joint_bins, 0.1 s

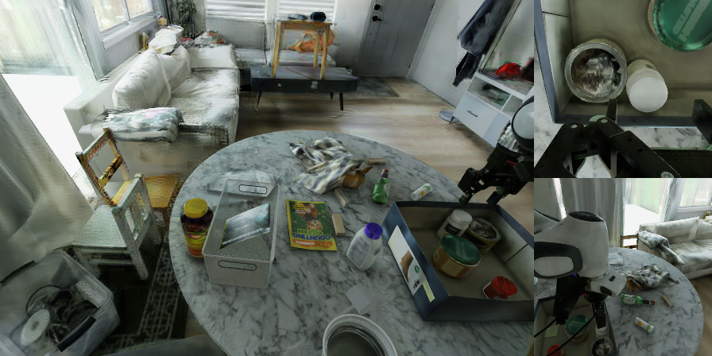R joints -26 1 -9 -136 1 138 0, 413 -284 155, -1 1 -100, 59 80 0, 72. Camera 366 465 595, 61 -49 -63, -60 -80 5

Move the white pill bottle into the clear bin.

128 131 128 127 129 131 127 208
